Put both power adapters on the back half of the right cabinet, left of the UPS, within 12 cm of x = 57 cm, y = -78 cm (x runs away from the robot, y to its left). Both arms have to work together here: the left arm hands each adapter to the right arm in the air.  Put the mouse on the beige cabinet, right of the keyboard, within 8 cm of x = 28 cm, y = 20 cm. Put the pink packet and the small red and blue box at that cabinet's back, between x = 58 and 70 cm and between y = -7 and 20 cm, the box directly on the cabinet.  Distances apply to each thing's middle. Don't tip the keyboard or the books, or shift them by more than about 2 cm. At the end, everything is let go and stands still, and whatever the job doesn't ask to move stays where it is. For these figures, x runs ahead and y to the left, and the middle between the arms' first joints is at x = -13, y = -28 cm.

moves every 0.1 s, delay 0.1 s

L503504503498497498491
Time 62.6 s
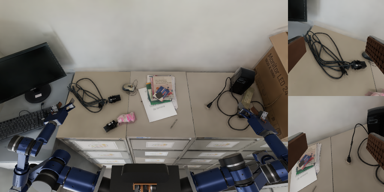C558 R630690354496535594592537490074 L392709372501538592595470511075

L506509506496494496491
L514518513491489493493
L520525520487484489500
L526529523485483490500
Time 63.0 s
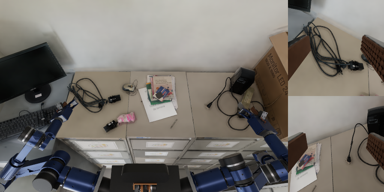C558 R630690354496535594592537490074 L396714377493547588587459528066

L527531523484483489500
L527531523484483488500
L526531522485481487500
L527530522485481487500
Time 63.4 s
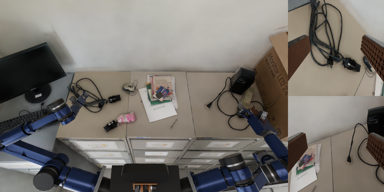C558 R630690354496535594592537490074 L407727387482568571564454561066

L526530523484481486500
L525530523485481486500
L525531522485481486500
L526531522485480486500
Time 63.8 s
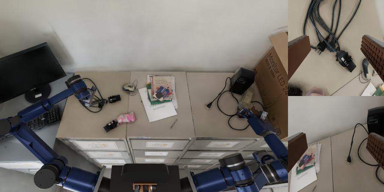C558 R630690354496535594592537490074 L418739397482586547532460586066

L525530522485480486500
L525530522485480485500
L525530522485479485500
L524528521485481487500
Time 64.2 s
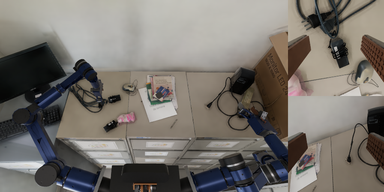C558 R630690354496535594592537490074 L429752407493597522496478597066

L523527520486482487500
L517519515490487491500
L509513509494492495500
L505507503497496497500
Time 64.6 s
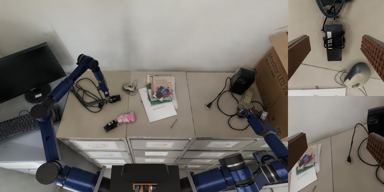C558 R630690354496535594592537490074 L438761415507600504471498596066

L500502500
hold
hold
hold
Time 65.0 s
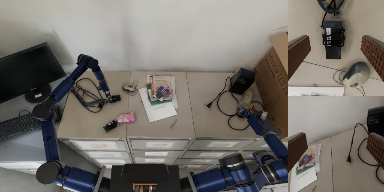C558 R630690354496535594592537490074 L438762415508600503469500595066

L500511498
L501521497500500501500
L502527496
L502530497
L501527498
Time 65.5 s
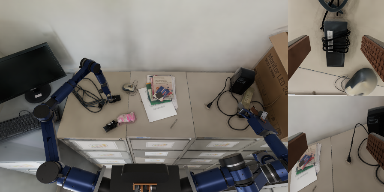C558 R630690354496535594592537490074 L440771414508600503470500595066

L501524499
L500516500
L500510500
R492503502497501502500 L500505500500500500460
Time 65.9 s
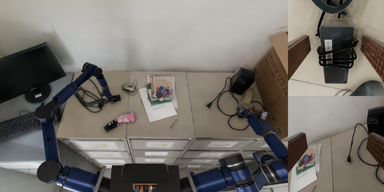C558 R630690354496535594592537490074 L440780414508600503469500595066

R484506504494503505500 L500502499500501500460
R468514507488506508500 L500501500500500500460
R454520511483508512500 L500500500500500500460
R449523512481509512500 L499500499500500500460
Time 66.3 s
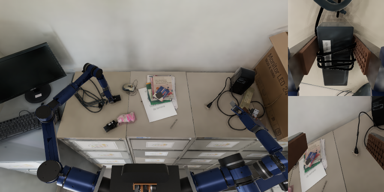C558 R619693357496546589585548479074 L440780414508600503470500595043

R446524513480509512500 L499501500500500500460
R445523513480508512500 L502499501
R445524512480508513500 L504498501
R445524512480509513500 L508494502
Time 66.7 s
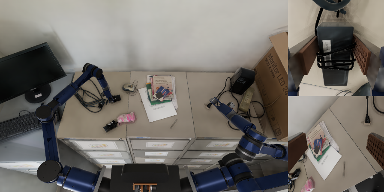C558 R595703363494569572568556452074 L441780414508600503470500595043

R444524513480509514500 L512491503
R443524513480508514500 L514482505
R444523512480509514500 L515474505
R444523512480509515500 L518466502
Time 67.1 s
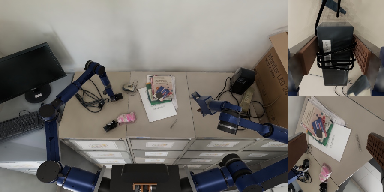C558 R570712369484585550546551427074 L445775416507600503469500595043

R443523512480509515500 L519461499
R443523512480509515500 L527467488501504500490
R443523512480509515500 L535475477501507500490
R444523513480509515500 L541482468500509500490
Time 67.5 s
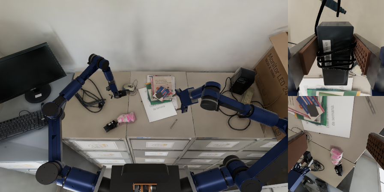C558 R545721374467591526523535409074 L455761412508600503474499596043

R444523513481509515500 L544487462500510500490
R446522511481509514500 L544488460500510500490
R448521511482508513500 L544487461500510500490
R463516508487506510500 L543488462500510500490
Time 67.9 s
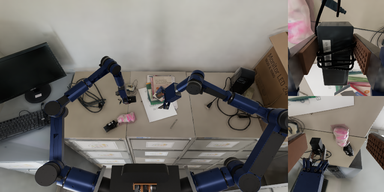C558 R520730380449586506504510401074 L474755396508600501488500599043

R478510503492503506500 L541489464500510500490
R490505502496501502500 L529492475500507500490
R499501502 L518495484501504500490
L508498492
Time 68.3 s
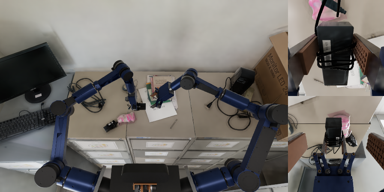C558 R512733382442582500499499400074 L489751383508600500500500600043

hold
hold
hold
R494508500
R488516500
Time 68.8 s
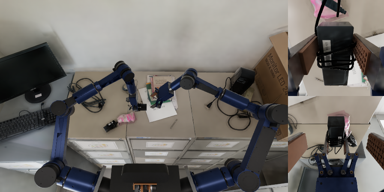C558 R511734382442582500499499400074 L490751382508600501501499600043

R482525499
R477532499501499500500
R480528499
R486522499
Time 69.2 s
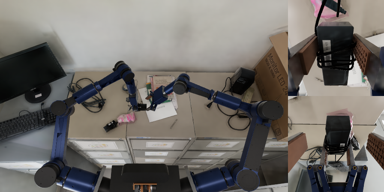C558 R503744382442581500500500400074 L490751382508600501501499600043

R491515499
R494510499
R497505500499500500460
R499501499499500500460
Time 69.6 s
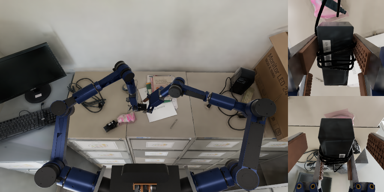C558 R499750382442582500500500400070 L490751382508600501501499600043

R500500500500501500460
R500500500500500500460
R500500500500500500460
R500500500500500500460
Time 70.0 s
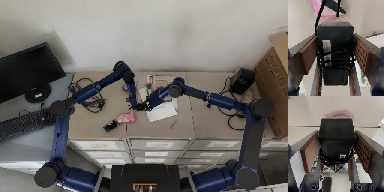C558 R499750382442582500500500400043 L490751382508600501500499600043

R500500499500500500460
hold
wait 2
L500500500500500500524
L500499501500500500524
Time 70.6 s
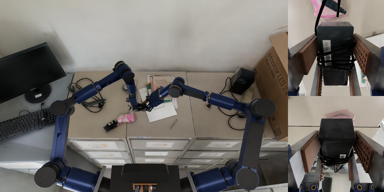C558 R499750382442582500500500400043 L490751382508600501500499600043

L500499500500500500522
L500500500500499500507
R505500500 L496496500
R509500501 L491491500
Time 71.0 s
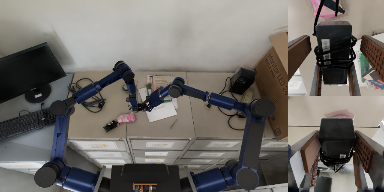C558 R499750381442582500501500400043 L490750382508600501501499600065

R520500502 L482486498500498500496
R529500502500501500490 L474484495500497499500
R538500511500508500490 L464495486501490497500
R545501519500513500490 L455507477501484496500
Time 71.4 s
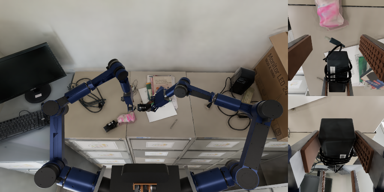C558 R509751383443582501498500400043 L481746379509600501495499600062

R551502527500518501490 L449513472501483495500
R555503532500523501490 L448516470502481495500
R558504533500524500490 L448516470502480495500
R557504533500524500490 L448516470502480495500
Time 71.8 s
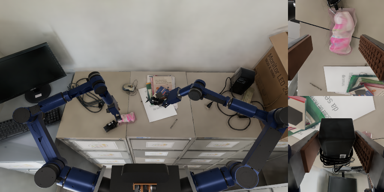C558 R535752396446582520464499407043 L457752365516598508464498593062

R557504532500524500490 L450516471501481495500
R557503532500523500490 L452515472501482495500
R557503532500523499490 L466510481501487497500
R557504532500524499490 L479506489501492498500
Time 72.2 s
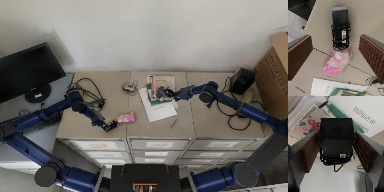C558 R556753408455582536436499423043 L440758354520597514444500583062

R557504532501523500490 L490503495501496499500
R557504532501523500490 L498501499
R557504531500523500490
R556504531500523500490
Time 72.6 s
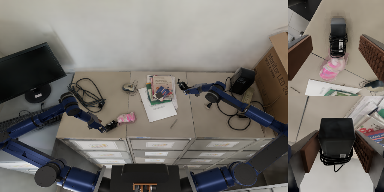C558 R581755422472582550412499452043 L436759352520597516439500579062

R556504532500524500490
R556505531499523500490
R556505531500523499490
R553506531500523499490
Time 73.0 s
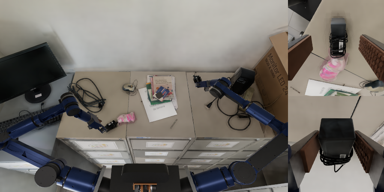C558 R607757436492582557401499488043 L436759352520597516439500579062

R544515528500517500490
R535522525500512500490
R525534521499507500490
R516542518
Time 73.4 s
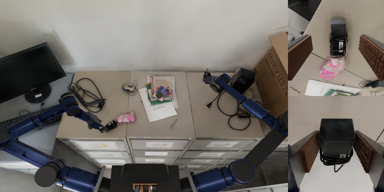C558 R625764448506582557401499512043 L436759352520597516439500579062

R510538512
R506532507
R503520503
R501511500
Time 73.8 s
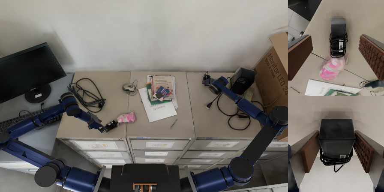C558 R629779453506582556401499513043 L436759352520597516439500579062

R500504500500500500520
R500501500500500500520
R500500500500500500518
R500500500500500499507
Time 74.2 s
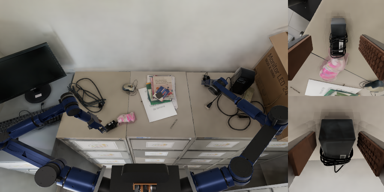C558 R629780453507582557401499513058 L436759352520597516439500579062

hold
hold
hold
R500492499 L500510502
R500485497 L501520504
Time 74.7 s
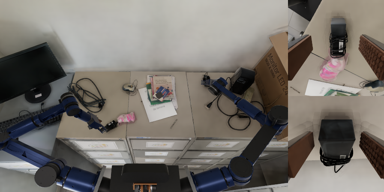C558 R629780453507582556401500513061 L436760353520597516439500579062

R499470494 L503529505
R499457492 L504535506
R488456489501496501515 L504531504
R479461484501492501515 L504526502
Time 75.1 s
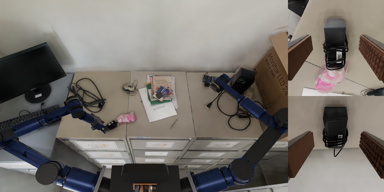C558 R627767450506582556401500511063 L438772355520597516439499579062

R466471478501486500511 L503517501
R455478473501481500500 L502511500
R449483470500479500500 L501506500499500500460
R447485469500479500500 L500502500499500499460
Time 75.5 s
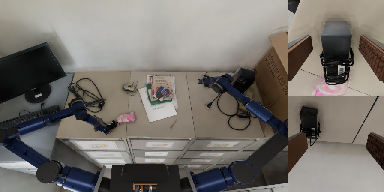C558 R611756439492582556401500487074 L439779356520597516439500579056

R445485469500478500500 L500500500500500500460
R445485469500478500500 L499500500500500500467
R445485468501478500500 L500500500500500500465
R445485468501478500500 L500500500500500500465
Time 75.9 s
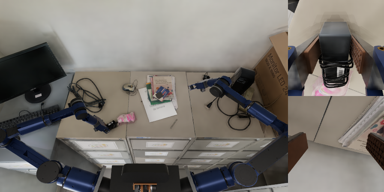C558 R586749425473582550411499454074 L439779356520597515439500579036

R446486468500478500500 L498498499500500500465
R445486468500477500500 L496496497
R444486468500477500500 L493488495
R445486468500478500500 L490482493
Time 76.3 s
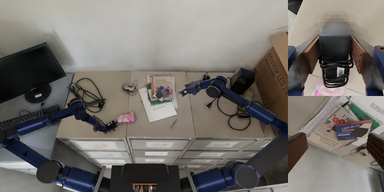C558 R562743411457582538433500426074 L438778355520597515439500579036

R445486468500478500500 L492469494
R444486468500478500500 L494458496
R444486468500478500500 L508462505501505499490
R445486468500478500500 L522468512501509499490
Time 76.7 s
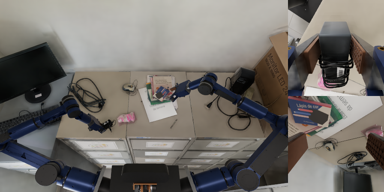C558 R538737397446582521462499407074 L435764353520597514440501580036

R446487468500478500500 L539477520501513500490
R448488469500479500500 L551485527501517500490
R463492478500485500500 L555489527500518500490
R477495486500491499500 L556489528500518500490
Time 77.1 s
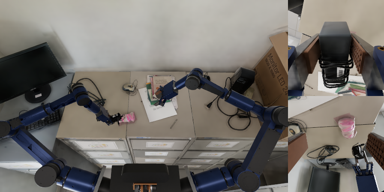C558 R516731384442581503493499400074 L452755362523597511458500591036

R489498493500496499500 L556489528499518500490
R497500499 L556489527499518500490
L554490526500517500490
L553491525500516500490
